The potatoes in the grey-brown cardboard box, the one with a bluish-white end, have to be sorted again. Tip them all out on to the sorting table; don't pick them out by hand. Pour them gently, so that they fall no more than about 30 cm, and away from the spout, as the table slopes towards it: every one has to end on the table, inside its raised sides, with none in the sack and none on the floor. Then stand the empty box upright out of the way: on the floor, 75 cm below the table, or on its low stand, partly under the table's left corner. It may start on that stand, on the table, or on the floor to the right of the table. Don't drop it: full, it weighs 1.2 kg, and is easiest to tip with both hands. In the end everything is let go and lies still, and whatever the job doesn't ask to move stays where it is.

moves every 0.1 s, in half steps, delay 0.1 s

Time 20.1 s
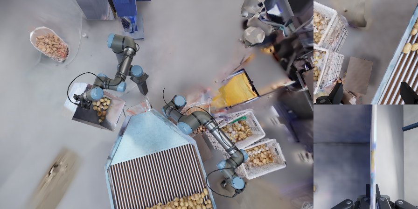C581 R344801304423564494437426524006 L649845146518596479426499433088

R500492492
R500494492
R501494494
R501494494499498502493
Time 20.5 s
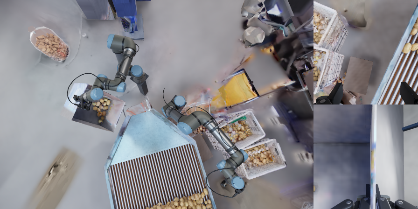C581 R344801303423564494437426524006 L649845146518596479426499433088

R501494494
R501492494
R501492496
R501492496
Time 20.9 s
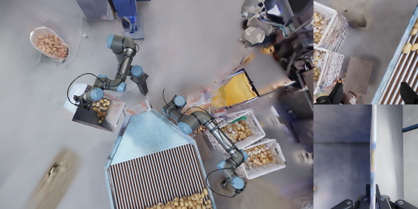C581 R344800302423563493437426523006 L649845146518596479426499433088

R501494494
R501494494
R501494494
R501494494
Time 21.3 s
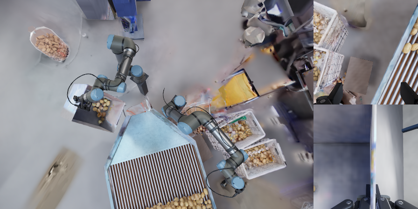C581 R344800301423563493437426523006 L649845146518596479426499433088

R501494494
R499496496
R500496500
R498496500
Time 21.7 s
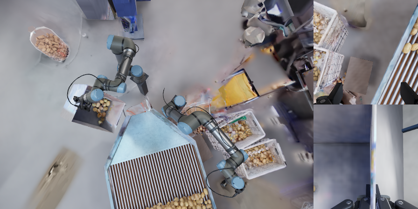C581 R344799300422563493438425523006 L649845146518596479426499433088

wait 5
R503494489
R505488478
R507486469
R507488469
R509488469
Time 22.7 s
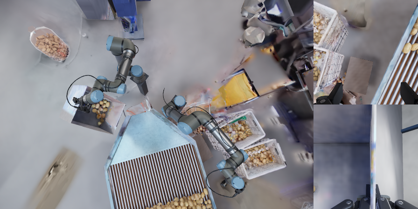C581 R345797296422563493438425524006 L649845146518596479426499433088

R509488469
R507488469
R506490472
R506490474
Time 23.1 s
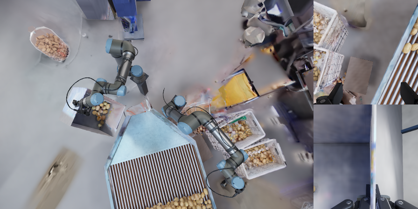C581 R346794291422563493438425524006 L649845146518596479426499433088

R507490478
R507492478
R505492480
R505494480
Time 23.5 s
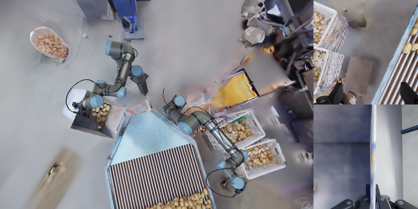C581 R347792287422563493438426524006 L649845146518596479426499433088

R504494485
R504496485
R503496487
R503496487
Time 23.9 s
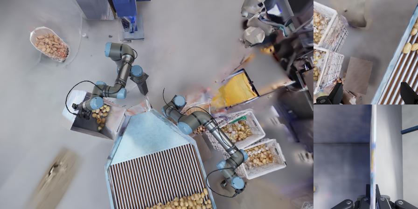C581 R348791285422563493438426524006 L649845146518596479426499433088

R503498489
R504498491
R504498491
R502498491500498500493
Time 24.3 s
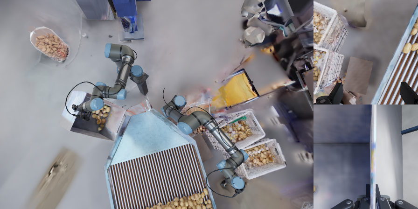C581 R348790283422563493438425524006 L649845146518596479426499433088

R502500491
R502500493
R503502495
R504500493
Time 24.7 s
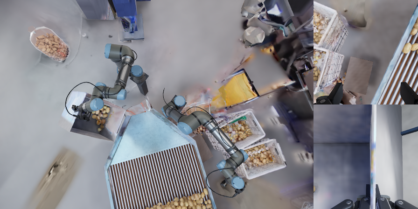C581 R348790282422562492438425523006 L649845146518596479426499433088

R502500493
R502500493
R502500493
R502500493
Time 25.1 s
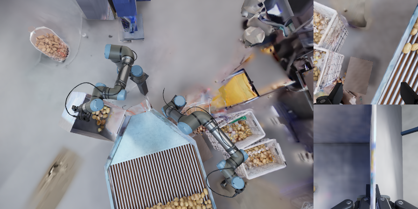C581 R349789281422562492438425523006 L649845146518596479426499433088

R502500493
R503500495
R502498493
R503500495
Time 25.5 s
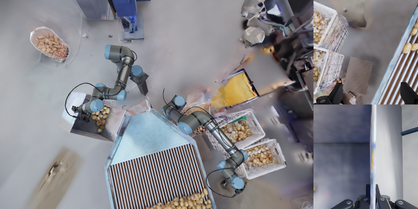C581 R349789280422563492438426523006 L649845146518596479426499433088

R501500496
hold
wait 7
R520508471500496498493
R571524396499484494493
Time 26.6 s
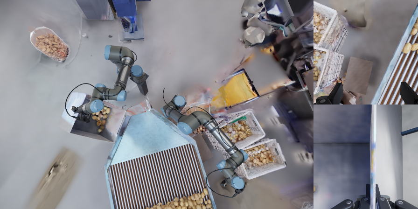C581 R349789279422563492437425523006 L649845146518596479426499433088

R656548295497466486493
R631540334497472488493
R692556301497466486493
R772578273496456484493
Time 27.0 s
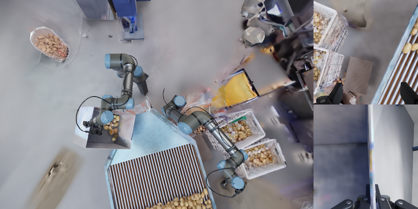C581 R372796250429567478430430513007 L649845146518596479426499433088

R747568298497460486493
R786582323500458484489
R828590344500456484488
R500500500500500500493
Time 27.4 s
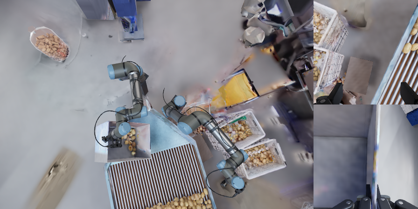C581 R408807222439571465424435499007 L649845146518596479426499433088

R500500500500500500493
R363462564499518506489
R374466566501514506492
R469486516498500500492
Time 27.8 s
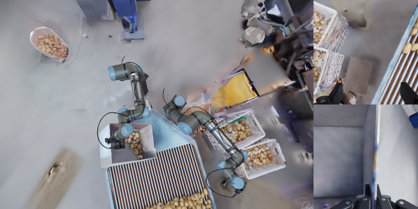C581 R407807222439571465424435499006 L649845146518596479426499433088

R483498508500500500493
R493496504498500499490
R500498502500500500489
R500500500500500500490
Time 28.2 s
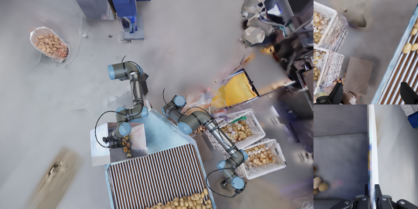C581 R405807223439571465424435499009 L649845146518596479426499433088

R500498502500500500491
R500496500500500498493
R500498500500500500493
R500500502500500500493
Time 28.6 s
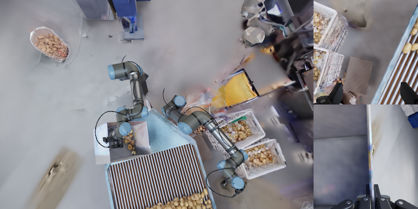C581 R405806223440572465424435499007 L649845146518596479426499433088

hold
hold
hold
hold
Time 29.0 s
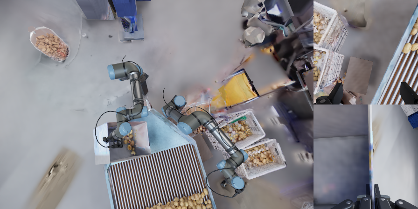C581 R405807224439571465424435499006 L649845146518596479426499433088

R518500489500498498493
R569510461503494495493
R640526425506488490493
R708548400510484489493
R750562402511480487493
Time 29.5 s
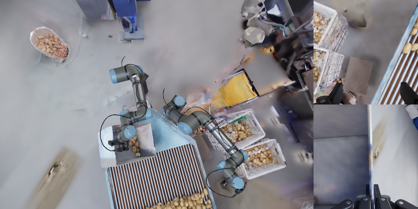C581 R425810213445575463421439493007 L649845146518596479426499433088

R766572419514480488493
R750572445512482489493
R708564468511486493493
R637546487507492496493
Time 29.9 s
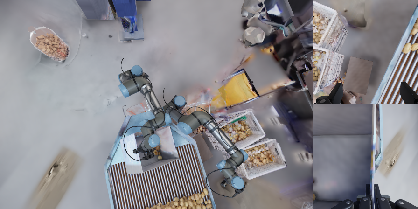C581 R470821201454581463419445479007 L649845146518596479426499433088

R563524495506496499493
R516510498
R500504500
R498504500
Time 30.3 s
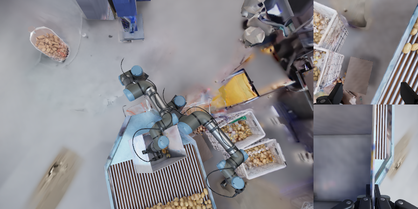C581 R478824201456582464419446477006 L649845146518596479426499433088

R498504500
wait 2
R500504500
R500506500
R500506500
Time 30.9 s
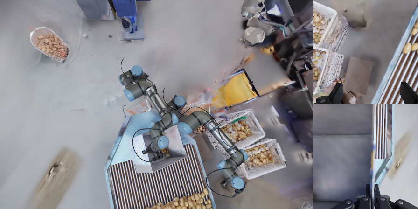C581 R478825201455582464419446476006 L649845146518596479426499433088

R500504500
hold
R500504500
hold
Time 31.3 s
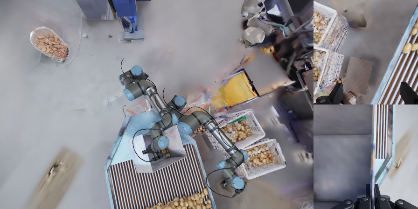C581 R478826201456582464419446477006 L649845146518596479426499433088

R500504500
R500502500
R498504500
R498504500
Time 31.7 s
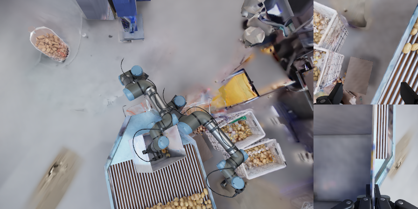C581 R478827201456582464419446477006 L649845146518596479426499433088

hold
R500502502
R500502502
R500504502
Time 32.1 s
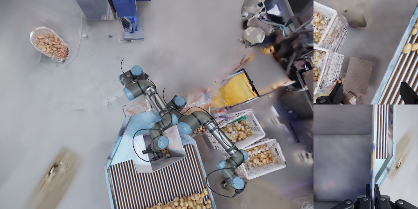C581 R478828201455582464419446476006 L649845146518596479426499433088

R500504500
R500504500
hold
R500502500
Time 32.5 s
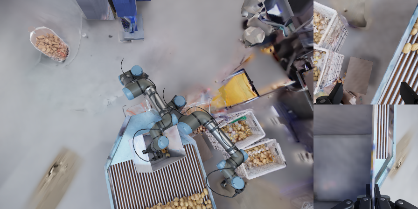C581 R478829201456582464419446477006 L649845146518596479426499433088

R500502500
R500504502
R500504502
R500504502
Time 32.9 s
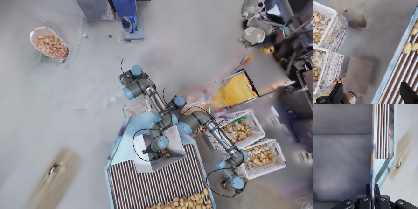C581 R478830201455582464419446476007 L649845146518596479426499433088

hold
R500502500
R500502500
R500504500
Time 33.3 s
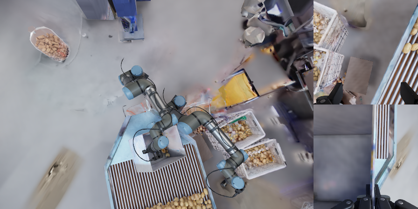C581 R478830201456582464419446477007 L649845146518596479426499433088

R500504500
R500500500
hold
hold
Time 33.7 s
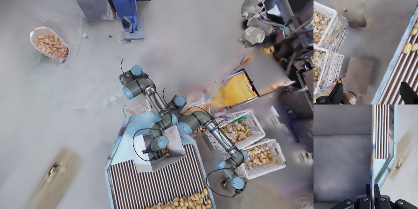C581 R478830201456582464419446477007 L649845146518596479426499433088

hold
hold
R491506496500500498493
R480510493
R471514491501500496493
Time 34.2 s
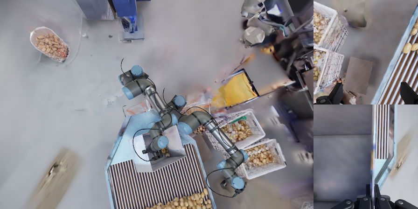C581 R477831200456582464419447477006 L649845146518596479426499433088

R471514491503500495493
R469514491502500493493
R470516489
R471518491502500493493
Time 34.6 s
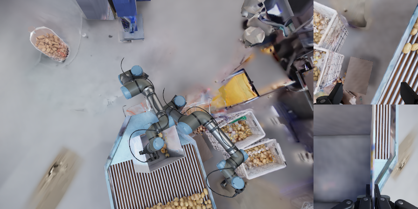C581 R471833198459584464417450477006 L649845146518596479426499433088

R471518493502500493493
R471518493504500493493
R473518490503500495493
R473518492504500493493
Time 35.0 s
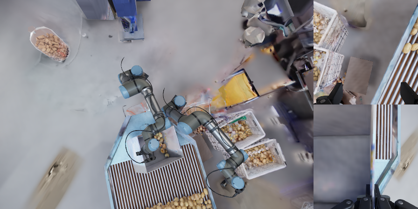C581 R466836197463586466415454476006 L649845146518596479426499433088

R471520491502500493493
R471522491502500493493
R473522490502500493493
R473522492502500493493
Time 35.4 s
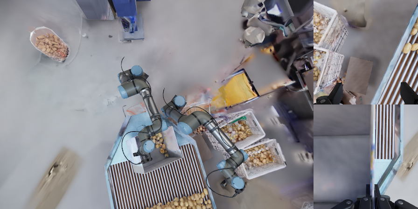C581 R461838195467588467413458475006 L649845146518596479426499433088

R473522492504500493493
R473524492502500493493
R475522492504500493493
R473524492502500493493
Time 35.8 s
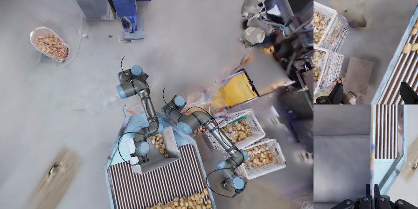C581 R456842193471590468411462475006 L649845146518596479426499433088

R475522492504498493493
R473524492502500493493
R475524492504500493493
R475524492502500493493
